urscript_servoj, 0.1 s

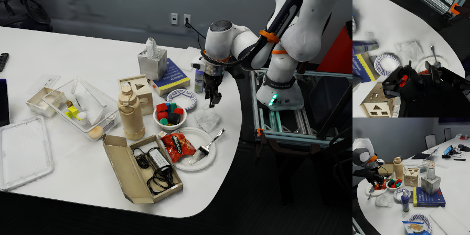R joints 16 -17 18 -164 9 149 0, 299 186 147, 0 -1 -100, -43 90 -1, 50. Camera 319 928 857, 11 -66 -74, -99 -16 0
servoj([0.2846, -0.2931, 0.3109, -2.8634, 0.1516, 2.5965, -0.0069])
rq_move(109)

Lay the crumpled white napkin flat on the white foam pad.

servoj([0.3049, -0.1938, 0.3308, -2.9165, 0.1521, 2.7519, -0.0603])
rq_move(111)
